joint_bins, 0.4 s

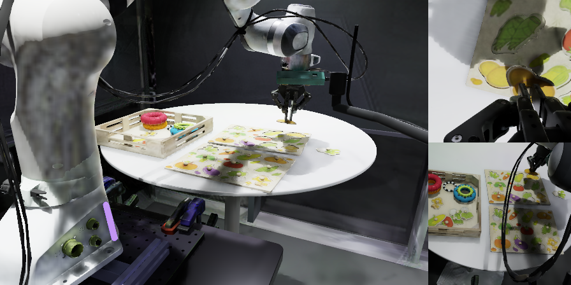R joints -15 56 0 -71 7 132 -36, 767 -186 72, 14 8 -99, -32 95 3, 11. Camera -346 -408 371, 86 38 -33, 40 -92 0

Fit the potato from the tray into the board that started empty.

121 146 134 150 126 125 100 1
